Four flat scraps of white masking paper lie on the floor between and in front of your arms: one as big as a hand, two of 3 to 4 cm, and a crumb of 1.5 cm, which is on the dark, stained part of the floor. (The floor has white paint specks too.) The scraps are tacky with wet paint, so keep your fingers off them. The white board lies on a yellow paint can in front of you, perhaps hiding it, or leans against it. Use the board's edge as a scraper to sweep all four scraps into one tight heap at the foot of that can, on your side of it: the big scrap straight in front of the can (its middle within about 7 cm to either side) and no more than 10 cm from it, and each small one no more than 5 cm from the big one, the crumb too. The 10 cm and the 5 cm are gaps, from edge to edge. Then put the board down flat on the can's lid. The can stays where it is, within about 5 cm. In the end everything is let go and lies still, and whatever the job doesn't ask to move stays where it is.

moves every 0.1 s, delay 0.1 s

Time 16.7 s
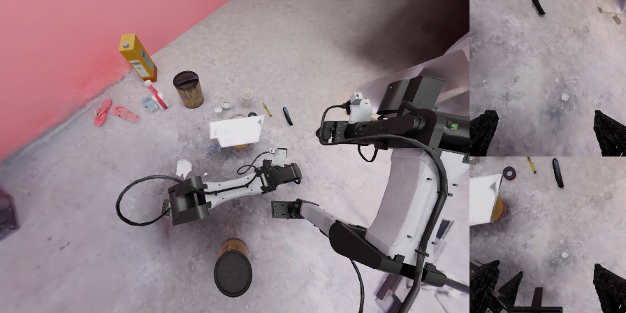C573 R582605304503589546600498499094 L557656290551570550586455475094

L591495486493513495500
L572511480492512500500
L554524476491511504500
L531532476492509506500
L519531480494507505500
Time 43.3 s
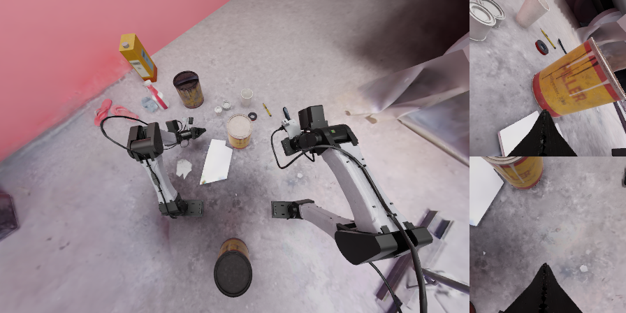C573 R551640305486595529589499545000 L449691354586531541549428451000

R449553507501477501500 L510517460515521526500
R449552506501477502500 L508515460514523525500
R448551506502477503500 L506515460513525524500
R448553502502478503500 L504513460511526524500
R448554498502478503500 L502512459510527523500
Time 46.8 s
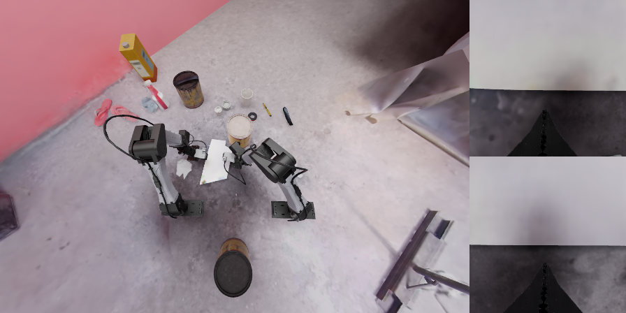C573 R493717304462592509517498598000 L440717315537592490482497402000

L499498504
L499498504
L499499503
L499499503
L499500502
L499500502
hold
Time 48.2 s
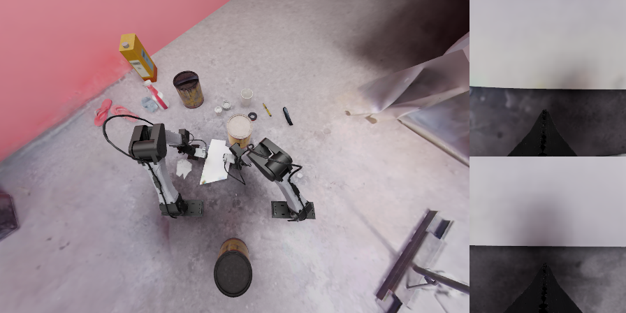C573 R493721303463593508517499599000 L440717317537593493482499402000

R495505504 L504523495
R496504503 L503521494
R498502502 L503518495
R498501502 L502516495
R498501502 L502516494
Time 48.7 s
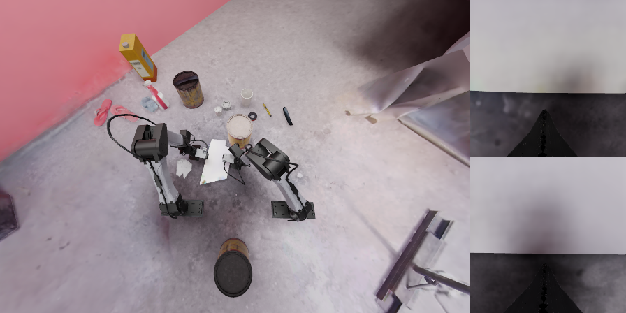C573 R492723304462592508517498599000 L441720317537593493482500402000

R499501502 L502516494
L502516494
L502513494
L501506497
hold
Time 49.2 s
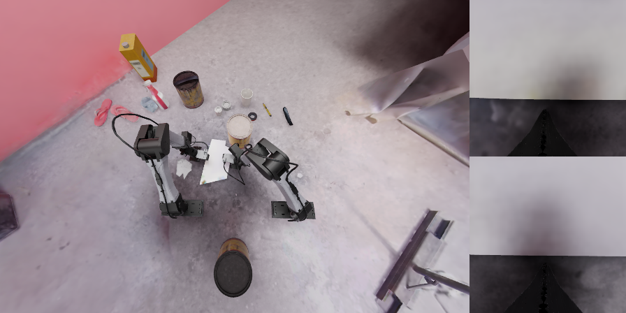C573 R492723304462592509517498599000 L441723315537592491482498402000

hold
hold
hold
hold
hold
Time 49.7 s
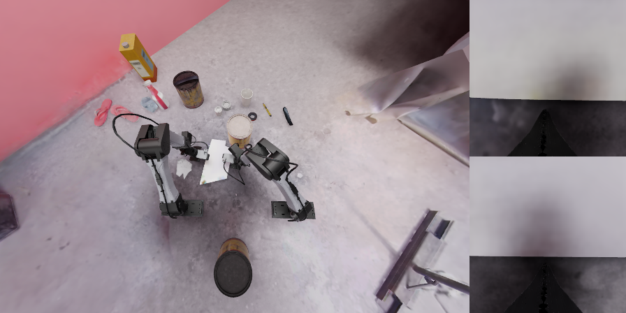C573 R492723304462592509517498599000 L441723316537593492482498402000

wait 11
R496501499500500499500 L505502498
R492502499499501498500 L509503497
R487500501500500500500 L513503494499499499500
R486498500500499501500 L515502492499500498500
R487496499500498503500 L513501492498499496500
R483493501502498506500 L515500490497501494500
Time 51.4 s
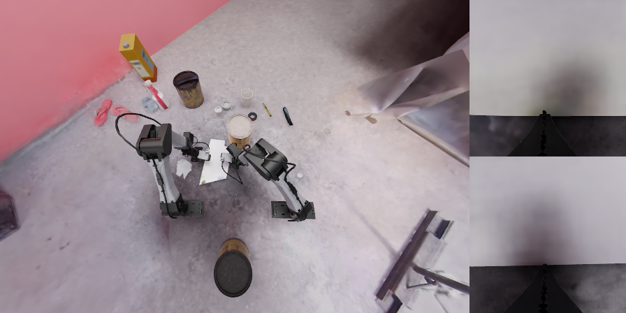C573 R489723306462592510518497598000 L443724315536593491482498402000

R476488504504497509500 L519498487496501492500
R468483507505496512500 L524497483495502489500
R462479509507495514500 L527496482494502488500
R457474512508494517500 L530495480493502486500
R453471513509494518500 L532494479493502485500
R450468515510493520500 L533493478493502484500
R448461515510493521500 L533489476492502484500
R446454515511493521500 L533486474491502483500
R446449513510493521500 L531480474491502483500
R447444511510494521500 L529473474491501483500
R445437508510494521500 L526466471491501483500
R444431505511494521500 L524459470491502483500
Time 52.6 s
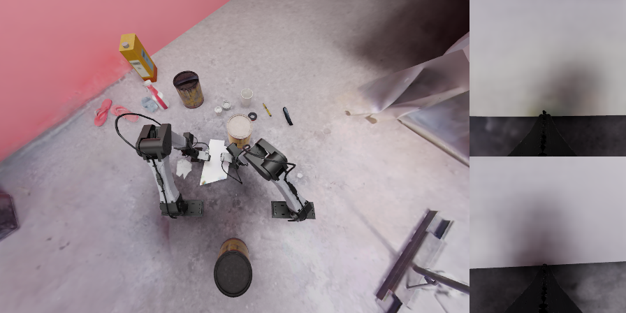C573 R489723306462592510519497598000 L443724313537593490483496402000

R441422502510494521500 L522453472493502483500
R438413503511494523500 L519451476495502483500
R438407507511495524500 L518450476495501483500
R439405508511495524500 L518450476494501484500
R441405509511495524500 L521450475493501484500
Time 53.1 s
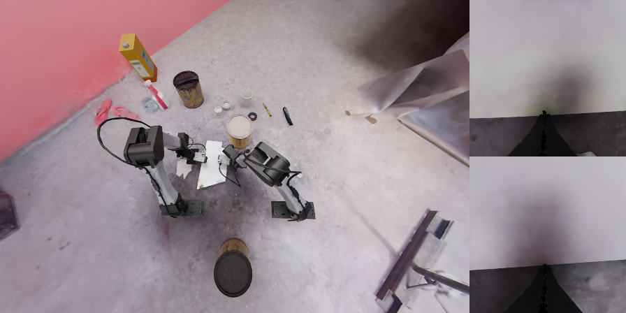C573 R486716300464593509518497598000 L440713307537592487483493402000

R443405509511495524500 L522450474493501484500
R443401511511494525500 L524449479493501484500
R442398514512494525500 L524448483494501484500
R443396516512494526500 L525446488495501484500
R442394518513494527500 L525444494497501485500
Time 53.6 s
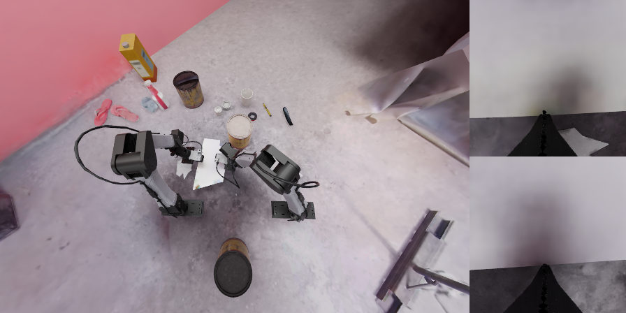C573 R484703298465593508518498598000 L439700305538592487483493402000

R443393519513494527500 L525443495497500485500
R444393518513494526500 L526443493497500485500
R446394516513494526500 L527445489495500484500
R448395515513494526500 L528445486494501484500
R449395514512494527500 L528445485494500483500
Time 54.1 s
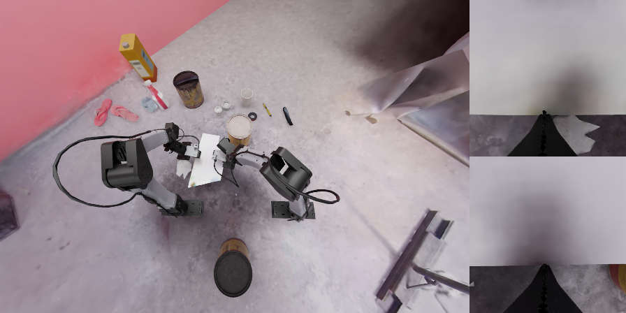C573 R483690299465593508518498598000 L438686308537592490483496402000

R450395513512494527500 L528444485494500483500
R451395512512494527500 L529443485495500483500
R452395512512494527500 L529442485495500482500
R457395515513492527500 L534442487494499482500
R461395519513491527500 L538442489494498482500
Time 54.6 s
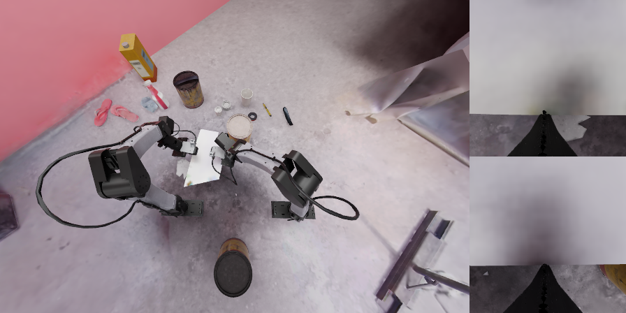C573 R483677299466594508518498598000 L438672308537592489483496402000

R466398522513488528500 L545446495495497481500
R471401523512486529500 L552449499495497481500
R477413526511484529500 L557458505495497481500
R479423527511483528500 L559465510496497482500
R480432527511482527500 L560473516498497482500
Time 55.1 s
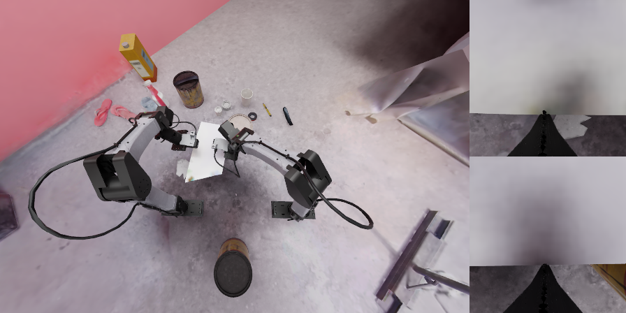C573 R489667305465594507517499599000 L443660314539592492485498401000

R481438527510482526500 L560481521499497482500
R482442527510482526500 L560485522499497482500
R482446526509482525500 L561484526501497482500
R483453524508482524500 L563481529502498482500
R484459522506482523500 L564479531504498481500
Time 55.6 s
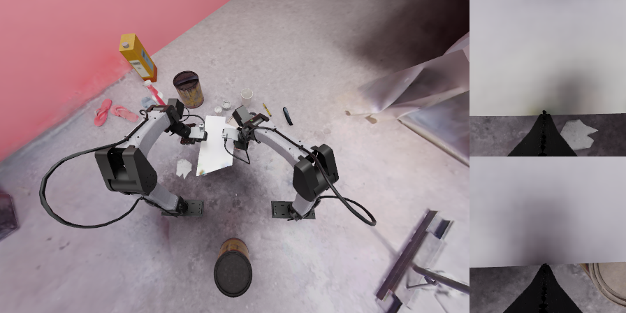C573 R500661316463593506512498599000 L454659321540591493490497401000

R485465520504482522500 L566478531504499481500
R486468517503482521500 L567477531505499481500
R486469515502482521500 L568476532506500480500
R486469512501483521500 L569475532507500480500
R486470511500483521500 L569474533507501480500
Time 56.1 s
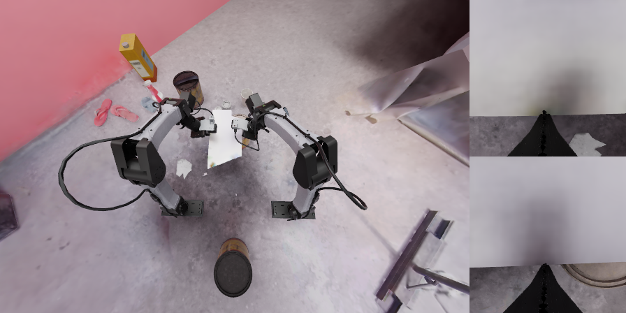C573 R510660328461592504506498600000 L464660330541591496496497400000

R487471509499484521500 L570473534508501480500
R487471507498484520500 L570473533508502480500
R487472504497485520500 L570473531507502481500
R485472501497486520500 L568473529507503481500
R483473498496487520500 L566474526507503482500
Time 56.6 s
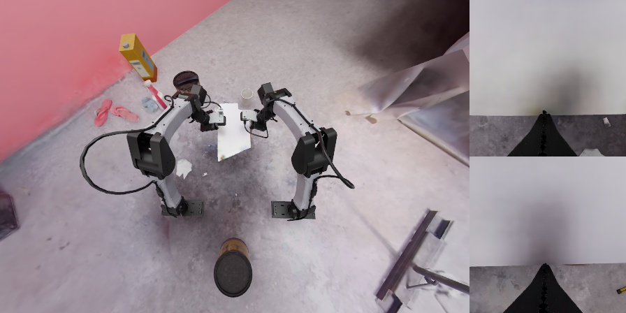C573 R521660339460592502501498600000 L475659340542591499501498400000

R478473495496487520500 L562474520506504482500
R475474493495488520500 L559474518507504483500
R471474490495489520500 L556475516507505483500
R468473489496490521500 L554475514507506484500
R465473485496491521500 L550475511507507484500
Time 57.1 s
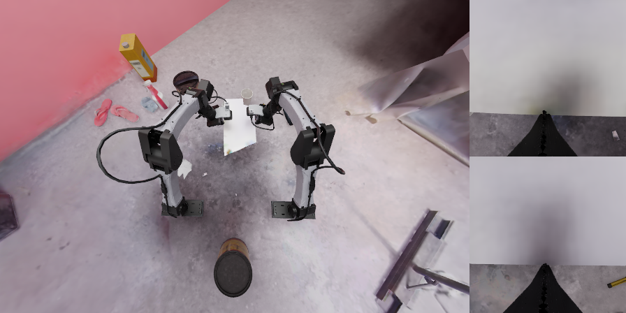C573 R528660346460592500497499600000 L482659347544590502504500400000

R462472482496491521500 L547476508507507484500
R459472481496492521500 L545476505507507484500
R459473482497492520500 L545476505507507484500
R459473482497492520500 L545476505507508484500
R459473483497492521500 L545476505507508484500
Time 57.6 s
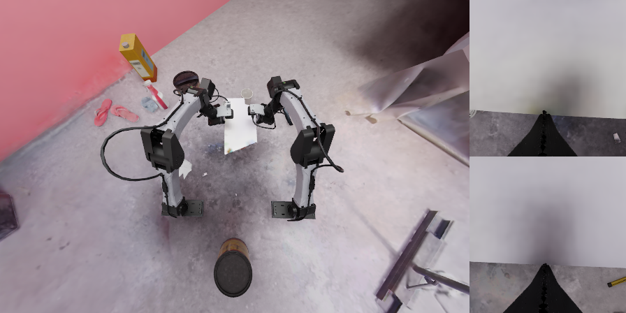C573 R529660346460592499497500600000 L483659348544590502505500400000

R459473483497492521500 L545476505507508484500
R459473483497492520500 L545476505507508484500
R455478489501492520500 L540483500505508485500
R452483496505491520500 L535491496503507486500
R451488494505491520500 L534497496503507486500
R451493492504491520500 L534501498504507486500
R452495487501491519500 L535500505507507485500
R453493486501492518500 L535499511509507484500
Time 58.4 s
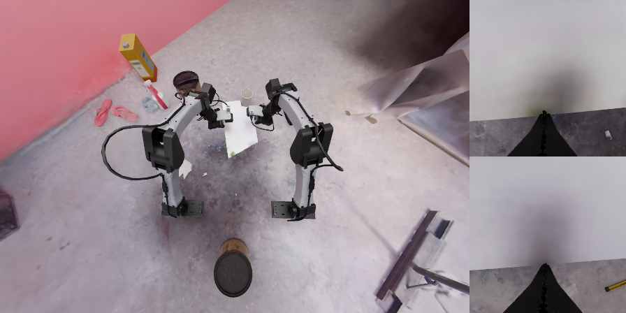C573 R528665348459591501496497600000 L482664344542591496505494400000

R454493485500492518500 L535499513510507484500
R454497484499492518500 L534501514510507484500
R454496483498492518500 L534503514510507484500
R454498483498492518500 L533504515510507484500
R454497482497492518500 L533501515510506484500
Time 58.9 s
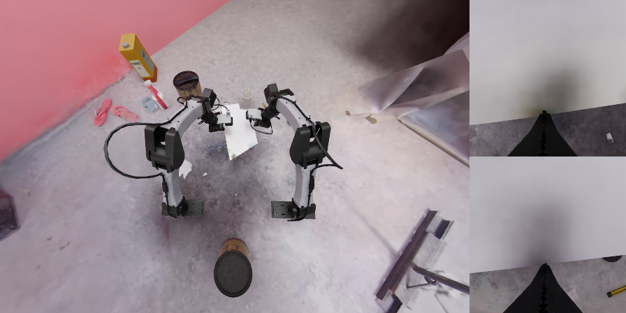C573 R527671348459591503496495600000 L481670342542591495505492400000

R454497480496492517500 L533497516511506484500
R462497480495493514500 L526496516510505487500
R470498480495495511500 L519497517509504490500
R480497481494496509500 L515496519509502493500
R489498483494497506500 L510496520509501495500
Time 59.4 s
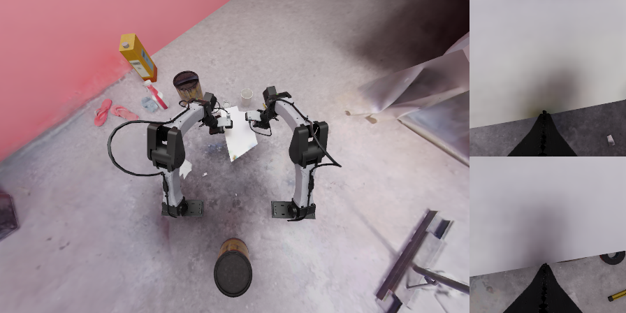C573 R527674349459591504495494600000 L481675341542591494505491401000

R501499484494498503500 L503496521509501498500
R513500487494498500500 L496497522508500501500
R521500484493498501500 L488496517507500500500
R529499481492498501500 L480494513506501500500
R530486484494498501500 L477487511506501500500
R528474488496498502500 L475480508505501500500
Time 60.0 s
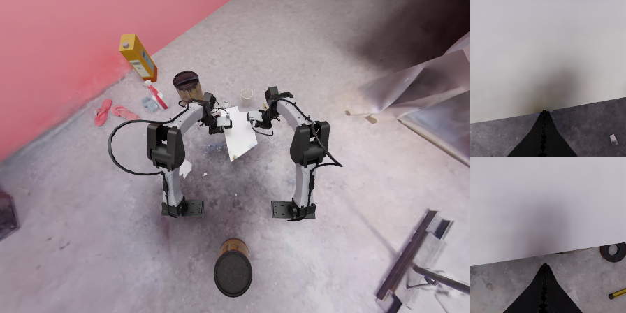C573 R530675349459591503495495600000 L479675342542591495504492400000

R524463489497498503500 L476467508505501499500
R522453492499498503500 L477454510507501499500
R516459492500498503500 L484454512508501498500
R510467488499498503500 L491459512509501498500
R504474485498498503500 L496468508508501498500
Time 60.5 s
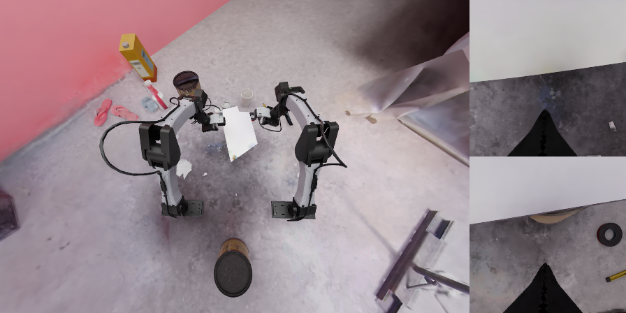C573 R539670350459591502496496600000 L471671344541591495506492400000

R502475487499498503500 L498475506506501498500
R501474488499498504500 L498477507506501498500
R501474489500498504500 L499477507507501498500
R500475491500498504500 L499478508507501498500
R500477494501499503500 L499482507506501499500
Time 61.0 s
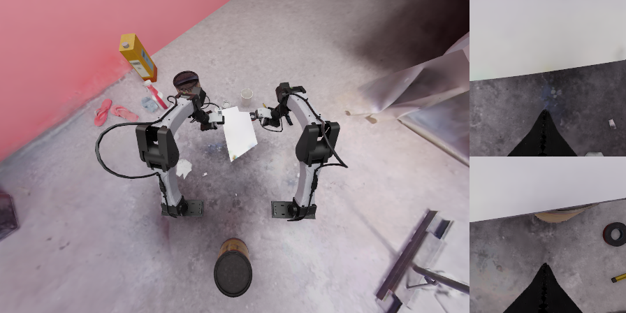C573 R540668347459591499495499600000 L471667344542591497505494400000

R500484497 L499491505503500499500
R499493499
L499505499
R500503501 L500505499
R500503501 L500505499
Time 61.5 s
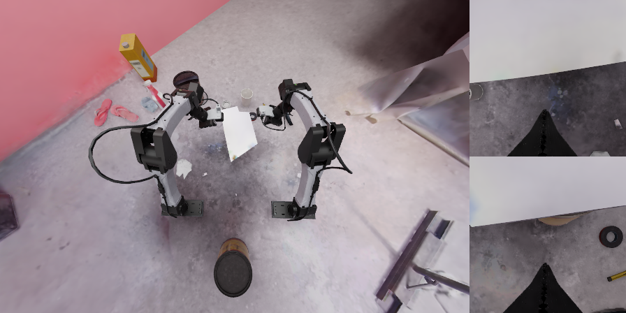C573 R540662346457590500494497600000 L471662346543590501504499400000

R500503501 L500505499
R500502501 L500505499
R500503501 L500505499
R500502501 L500505499
R500502501 L500505499
R500502501 L500504499
R500502501 L500504499
R500502501 L500504499
R500502501 L500504499
R500503501 L500504499
R501503500 L500504499
R500503500 L500504499
R498502498500504501540 L498504500501501499540
R496502497499508502540 L497504501503502498540
R493500494499516504540 L496504503506503497540
R490493493499521505540 L495502506510503496540
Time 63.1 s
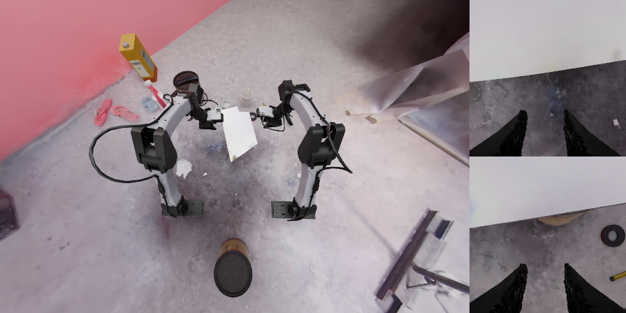C573 R540665346457590499498500600042 L470664345544590500504498400042

R486483493502528508540 L495498511515505495540
R481478496504532510528 L495492515519505494529
R478480494504535511512 L494484519524506492513
R476482496504535512505 L494478522527507491505
R477484497504536513500 L494476523530508490500
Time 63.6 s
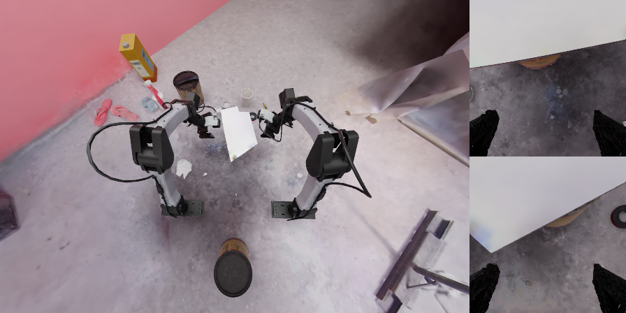C573 R537663338454588511532505595093 L466672344548588503501503400093

R478485497504537514500 L495477524531508490500
R480484497505538515500 L495478522531509491500
R482483498506538515500 L495477523532509491500
R485483499508538515500 L494476523533509491500
R487484501508538515500 L494475522533508491500
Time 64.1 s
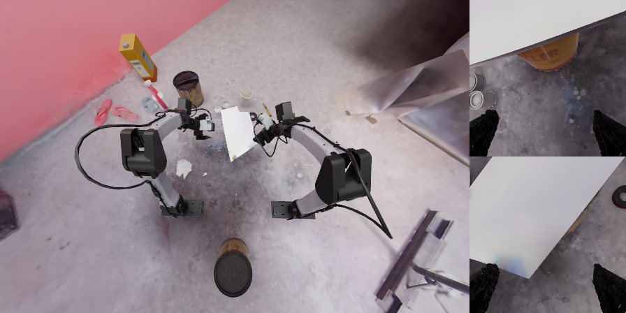C573 R530662329451583529567514573093 L462674345558580517495524403093

R489484501509539516500 L494474521534508492500
R491484501510539516500 L494473521534508492500
R493484501511539518500 L494472519535508492500
R494482502512539519500 L493471519535508492500
R495482503513539520500 L493470517535508493500
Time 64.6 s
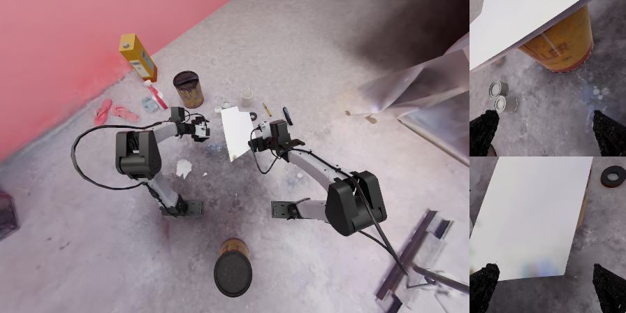C573 R525663321456576548588525541093 L458676346567568531493547412093

R496481503513539522500 L493469517536508494500
R497481504514539524500 L492470515535508494500
R499480504515539525500 L492472513534508494500
R500480504516539526500 L491475511534508495500
R501478503517538528500 L491480507533508495500
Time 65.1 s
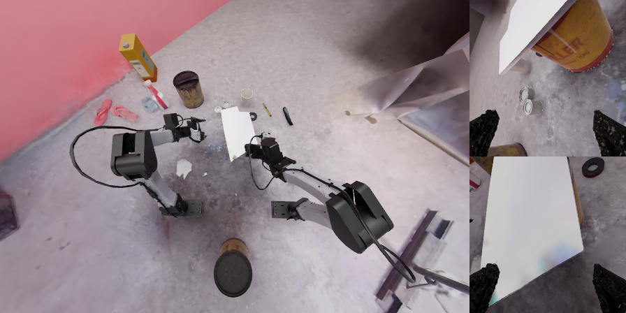C573 R521666314465567566591540507093 L454673348575550544494571429093

R502478503518538529500 L491486503531508496500
R504480503518538530500 L491488501530508496500
R505485502517537531500 L490486500530508497500
R508490499516537532500 L490484500530508497500
R509491498516536533500 L490484498530508498500
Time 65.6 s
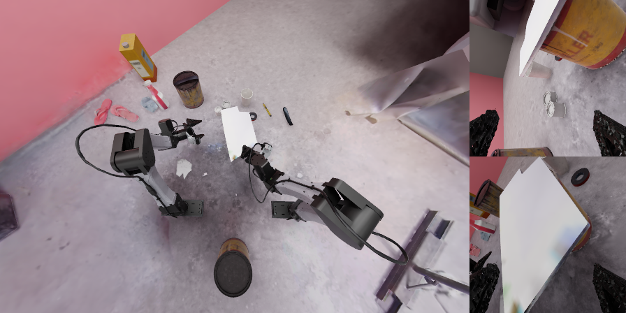C573 R517666310477552582576563482093 L449672348581532549496587451093

R510490497517536534500 L491485496529508499500
R511490497518535534500 L492485494527508500500
R513491495518534534500 L492485494525507500500
R514491495518531532500 L493486494522506501500
R514489495518528531500 L494488494519505501500
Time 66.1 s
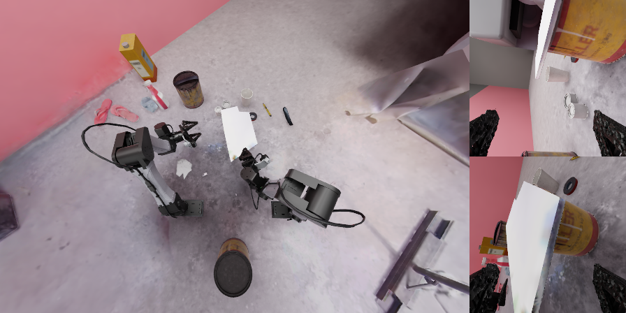C573 R515671307492538592547583470093 L445671346586516549497597474093

R512486497516524527500 L496490494517505502500
R511484498515520523500 L496491494515504502500
R510484499512515517500 L498493496512503502500
R511487499509512511500 L499493498509501502500
R510489499507509507500 L499494499507501502500
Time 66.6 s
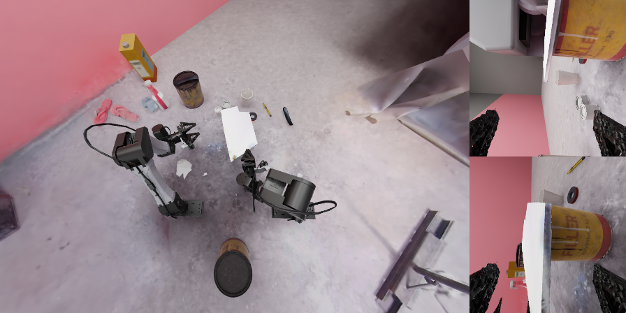C573 R516671306503527596521594473093 L443670345588510547497599486093

R509490499506507505500 L499494500506500502500
R508491498506506504500 L499495500506500502500
R508492498505506504500 L499495501505499502500
R508494498504505503500 L499496500504499502500
R507497498503504501500 L499497500503499501500
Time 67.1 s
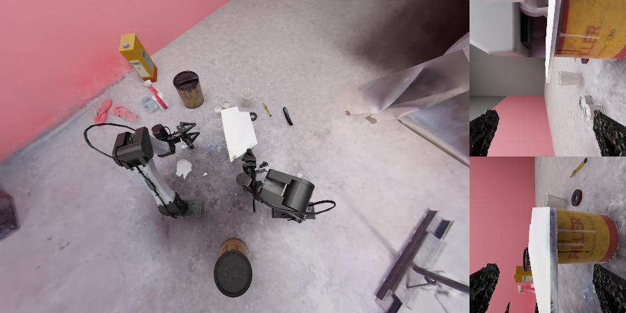C573 R517669306506523597516596476093 L443669344588509546496599490093

R506499498502503500500 L499498500
R505501498 L499498501
R503502499
R503502499
R502502499
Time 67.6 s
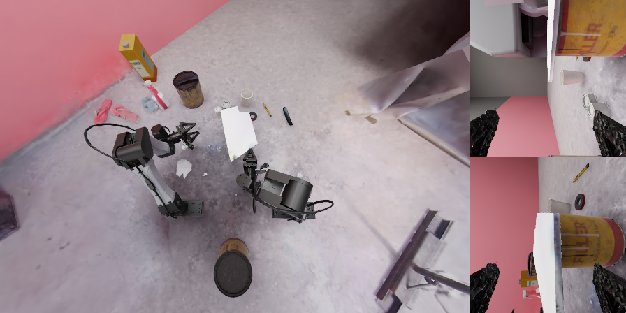C573 R518668306509520598513597479093 L443668344588508547494600494093

R501502500
hold
hold
hold
R500502509
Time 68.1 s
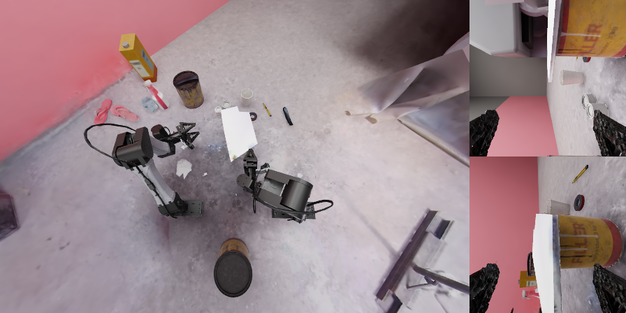C573 R519668305509520597514597479093 L443668344588508547495600493093

R500502519
R499503530
R496500540
R491498544501496501500
R489497545501494501500
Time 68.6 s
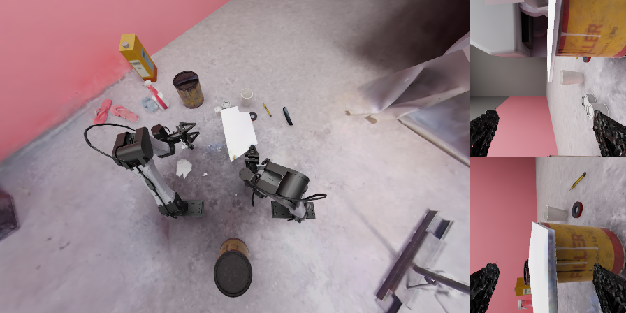C573 R522670314513522597514596477093 L443668344588508547495600492093

R488498539501494501500
R488497533501494500500
R487497521501494500500
R488496512501494500500
R490496508501495501500
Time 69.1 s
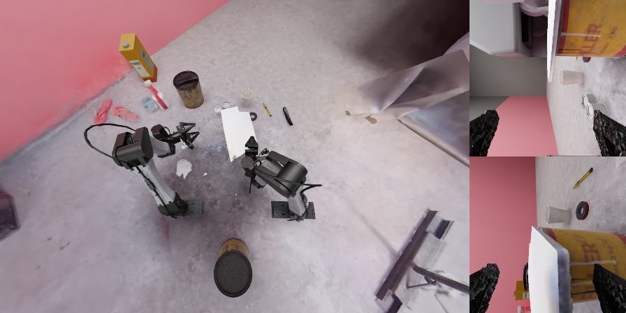C573 R521671325512522597514596476093 L443668344588508547495600492093

R492495507501496501500
R493495507501496501500
R493495507501497501500
R494495506502498501500
R495495504
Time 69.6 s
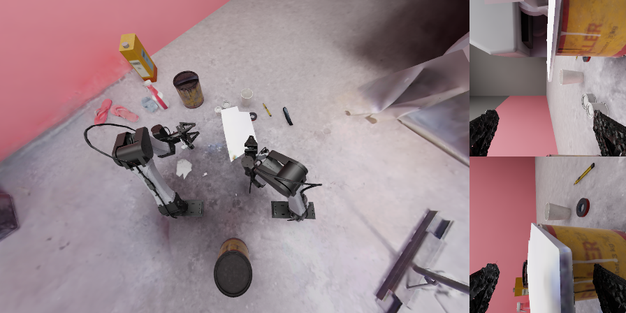C573 R520671326509522597515596477093 L443668344588508547495600492093

R497497502
R498498501
hold
hold
hold
